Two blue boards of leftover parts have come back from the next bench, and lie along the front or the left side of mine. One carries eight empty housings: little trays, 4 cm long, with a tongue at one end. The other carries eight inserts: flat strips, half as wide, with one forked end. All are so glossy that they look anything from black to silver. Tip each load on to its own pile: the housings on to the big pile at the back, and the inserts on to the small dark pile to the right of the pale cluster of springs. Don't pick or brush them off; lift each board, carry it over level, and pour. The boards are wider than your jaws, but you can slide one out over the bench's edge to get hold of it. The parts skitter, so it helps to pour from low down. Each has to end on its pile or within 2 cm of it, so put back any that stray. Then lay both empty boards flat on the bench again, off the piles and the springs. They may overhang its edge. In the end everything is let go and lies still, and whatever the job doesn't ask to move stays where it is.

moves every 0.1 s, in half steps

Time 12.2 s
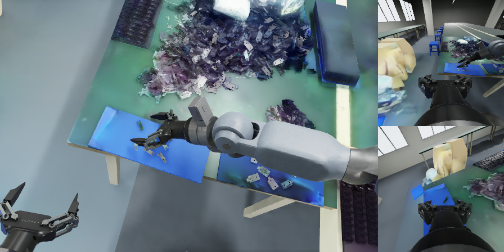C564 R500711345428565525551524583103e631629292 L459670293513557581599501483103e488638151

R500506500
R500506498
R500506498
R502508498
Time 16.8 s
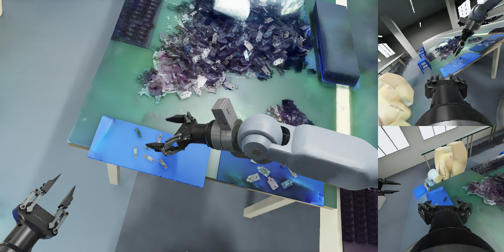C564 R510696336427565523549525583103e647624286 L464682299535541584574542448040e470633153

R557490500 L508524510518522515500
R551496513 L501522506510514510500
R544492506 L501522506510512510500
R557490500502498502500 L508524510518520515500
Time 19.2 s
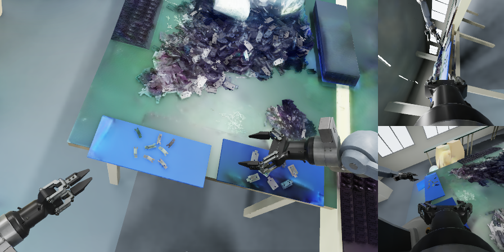C564 R571696327426565519544526586103e681601257 L473705309575509565509597476040e426629202

R560500503 L506528509527514511500
R555504510 L502522513517508507500e503518551
R550514507 L499520516517508505500e503514562
R557520502502498500500 L510528514525514508500
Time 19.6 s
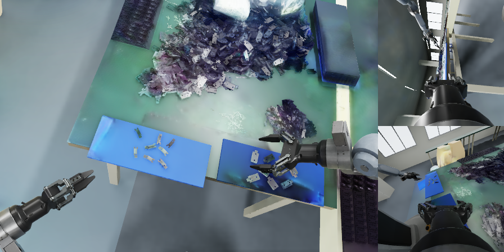C564 R581698326425564518543526587103e682599253 L475709310581503559502600492040e428635211

R554520507e505504483 L509524516515508505500
R536518513e502510488 L518514525506502503500
R527518511 L533508530506502503500
R529520509 L549504531506502501500e509510528
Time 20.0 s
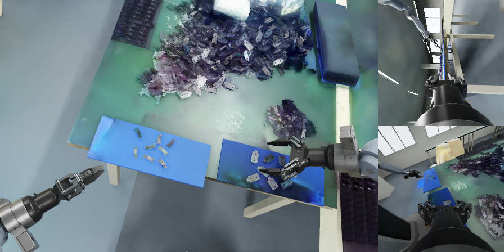C564 R588702326426565518543526587103e683600251 L480711315582501557500600498040e433641218

R523514510 L536504525e502502525
R515508509 L522502512
R512508510 L518500511
R510508510 L520500512
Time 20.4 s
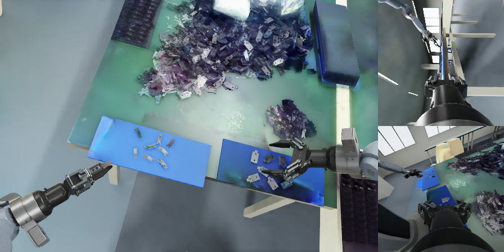C564 R591705325426565518543526586103e683600251 L485712318582501557499600499040e433641221

R511506508 L520498514
R509504508 L514498511e499498516
R508504510 L512498510e497496518
R508504510 L513500506
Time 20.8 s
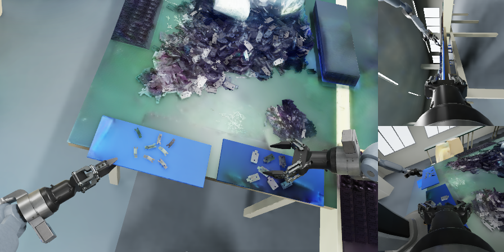C564 R592707325426565518543526586103e683600251 L488712321582500557500600499040e433641223

R508502510 L511500506
R508502510 L511498506
R506502509 L509498506
R503500509 L505498505e500498514
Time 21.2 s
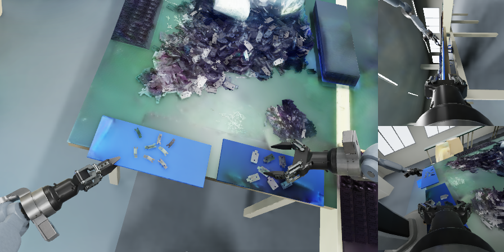C564 R593708325426565518543526586103e683601251 L490712322582501557500600499040e433641223

R502498511 L501500504e498498512
R502496511 L500500500
R502496511
R502496511
R503496509
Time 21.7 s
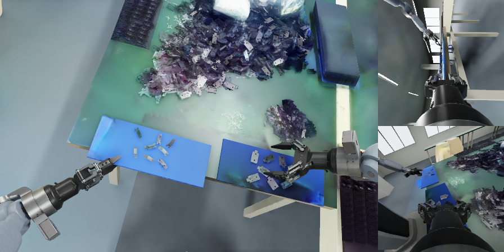C564 R593708325426565518543525586103e683601251 L491712322582500557500600499040e433641224

R501496508
R501498506
hold
hold
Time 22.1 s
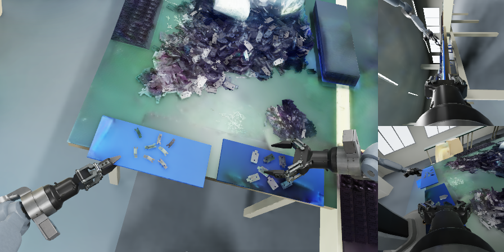C564 R593708326426565518543525587103e683601251 L490712322582501557500600499040e433640224

hold
hold
R498508502 L500500500502502500460
R498518502 L500500500502502500460
R500522498 L500500502500500500473
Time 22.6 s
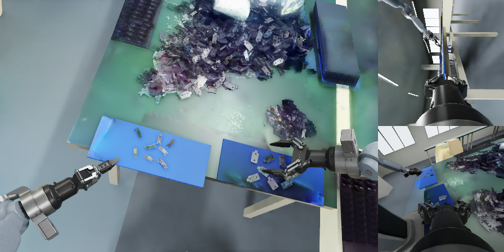C564 R593709327426564519543524587103e682602252 L490712322583501556499600500007e433640225

R503522492 L502500500500500500492
R502512490 L502500500500500500494
R498506487 L502500500500502500494
R498504479 L500500500500502500494e496492513
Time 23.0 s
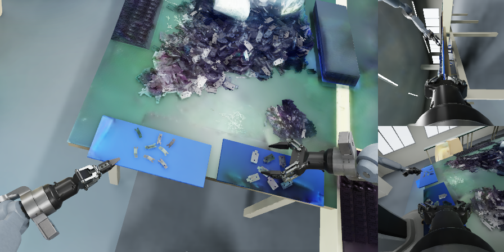C564 R593711326426564519543524587103e682603252 L490712322583501556499600500007e433640225

R497504473 Le494492513
R497504471 L500496498
R495502473 L498492498
R495502471 L498488500
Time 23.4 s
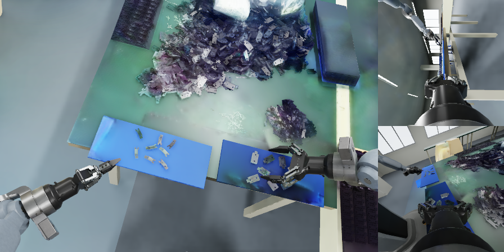C564 R592711323426564520544524587103e683602251 L491712322583501555499600499007e432639225

R496504467 L498484502
R496506465 L499480504
R494506462 L499478504
R495506469 L499476504
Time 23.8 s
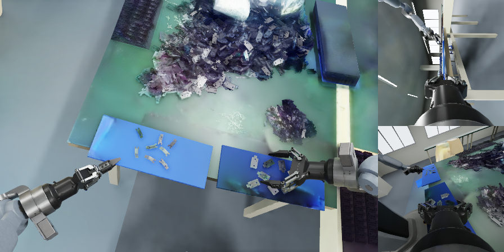C564 R591710319426564520544523587103e683600249 L491709321583502555498600499007e430637224

R497506473 L499476504e483478507
R500506480 L499474504e482476509
R499508482 L502476502
R503502494 L499474504
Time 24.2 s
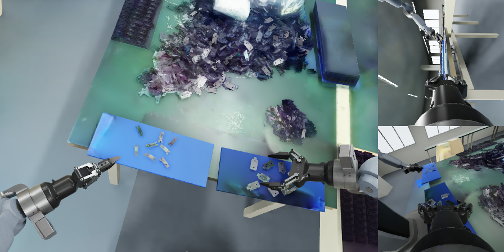C564 R591710318426564520544524587103e684600248 L491705322583502555499600499007e427633224

R506494503 L499474504
R505472507 L497474504
R503450509 L499472504
R499432504 L499474504
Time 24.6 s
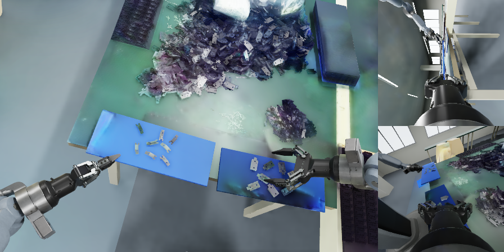C564 R592704320426565519544525586103e685597247 L491701322583502555498600499007e425630223

R496432497 L499476504
R496440497 L499480504e488480510
R496466497 L497486504e490484512
R497474493 L500488502
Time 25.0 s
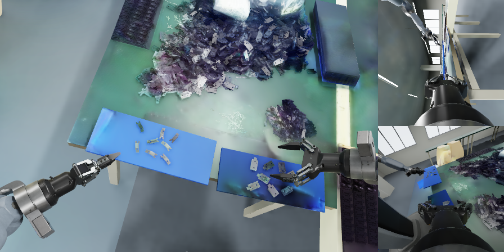C564 R592694320426565519544524587103e686592244 L491699322584502555498600499007e423628223

R498472489 L498488502
R499470492 L498488502
R497476491 L497490504
R497480491 L497492504
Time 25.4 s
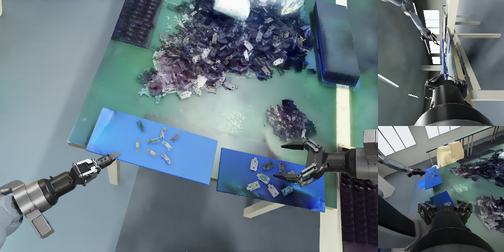C564 R592690319426565519544524587103e687589241 L491698322584502555499600499007e423627223

R497484493 L495492503
R499486496 L495492503
R501486494 L495492503e494488511
R499486494 L497492504e494488513
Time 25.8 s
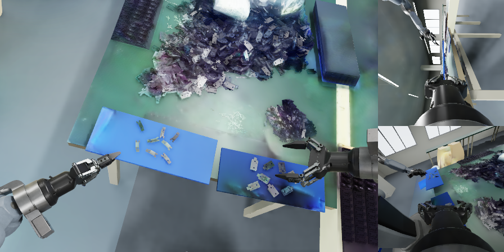C564 R591686318426565519543524587103e687588240 L491697322583502555498600499007e422626223

R499488494 L497490504
R499492496 L497492504
R500496498 L497494504
L497494504
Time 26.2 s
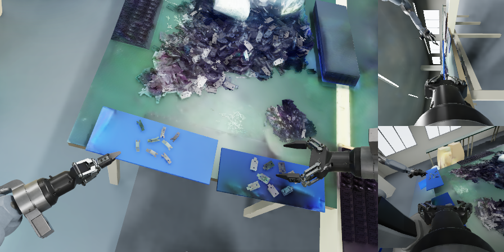C564 R591685318426565519543524587103e688587239 L491697322584502555499600499007e422625224

L495494503
L498496502
hold
hold
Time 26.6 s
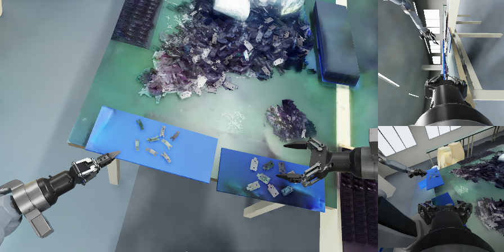C564 R591685318426565519543525587103e688587239 L491696322583501555499600499007e421625224

hold
R509494495502508498500 L522496502
R519490493504514499500 L544494504
R523488486506518501500 L566490504
R525488484506520501500 L574488505
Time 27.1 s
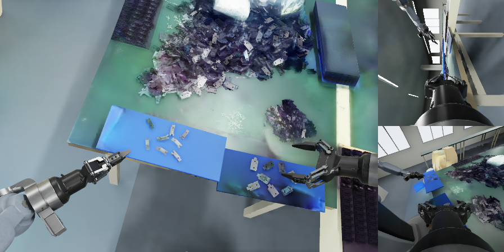C564 R596682317429564530553521582103e689581233 L499695323583502556498600499007e422625224

R524488480506520499500 L576484505
R523488484506520499500 L574486505
R522488481506520499500 L576488505
R524486482506522499500 L577488503
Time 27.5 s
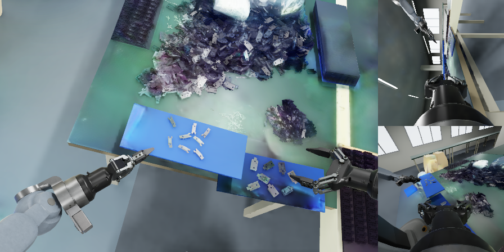C564 R602679316436562545566515574103e689573226 L514693325583502556498600499007e424628225

R511492484502512500500 L549490500
R513494486502512498500 L548492502e515522497
R524488490507520497500 L560498507e521530498
R525488482506522499500 L581492504
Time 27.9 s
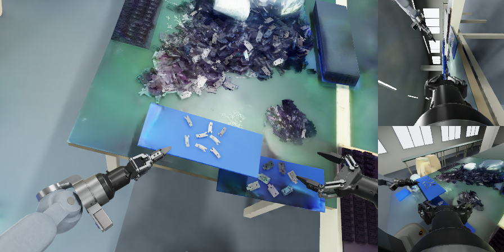C564 R606676314443561555575511565103e688567221 L525693326583502556499600499007e426632225

R511494486504512501500 L551494501
R513494486502512498500 L546496502
R524488490505518497500 L560502507
R525486484505522497500 L581496504
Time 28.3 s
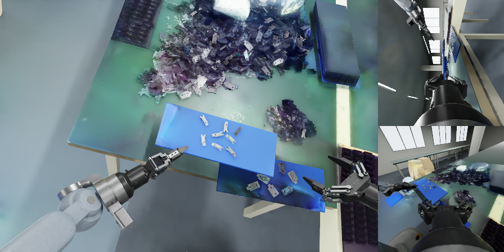C564 R611674312451559564583508555103e687562217 L537693327583501556499600499007e430637226

R512494488503512496500 L551496501
R511492486502512498500e494478501 L546498502
R526486488507520497500e492472497 L560502507
R527484483505522495500 L581496502
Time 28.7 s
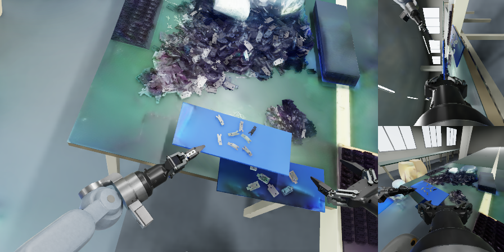C564 R616671311462558572589503545103e685557216 L548693328583501556499600499007e435642228

R513492486503512496500 L551496499e526526501
R519478487502508498500 L546496502e529526499
R539464485503512496500 L559500508
R546456484503514496500 L578496506
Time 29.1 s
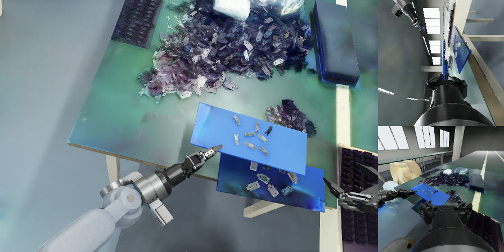C564 R622665308470557577593500537103e682551211 L560692329583501556499600499007e441648230

R524474488500508498500 L546498502
R517480493 L544502502
R519474493 L560504507
R527468495 L581496502
